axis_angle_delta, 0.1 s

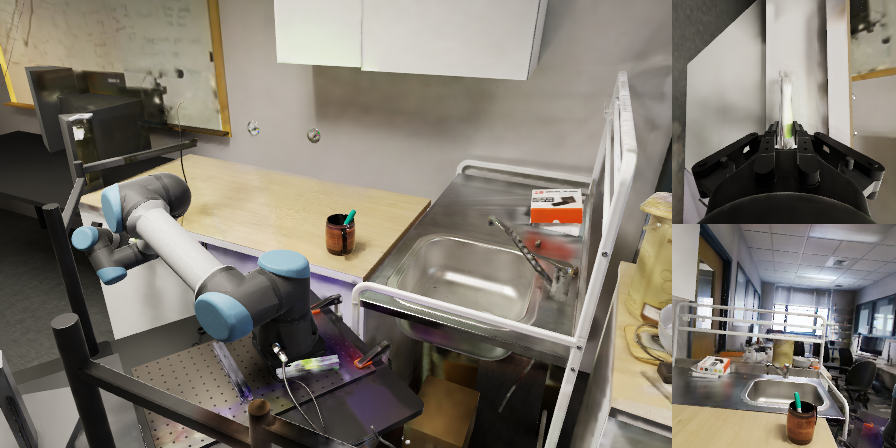R 836 216 -83, 67 -55 -49, 27 -43 86, 22. Camera -890 395 748, 77 -46 -44, -51 -86 0

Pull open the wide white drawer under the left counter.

position: -1.4 2.1 0.1; rotation: 0.83 0.54 0.17 3.1; gripper: 0.0
